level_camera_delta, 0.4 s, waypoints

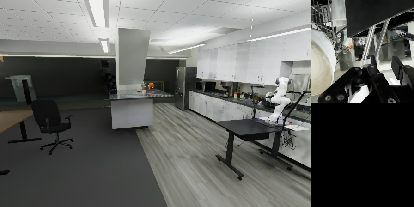R 2293 570 3172, -27 32 91, -96 -16 -23, 31. Camera 789, 0 21 98, 100 0 0

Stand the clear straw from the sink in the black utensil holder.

R517469443501500500530
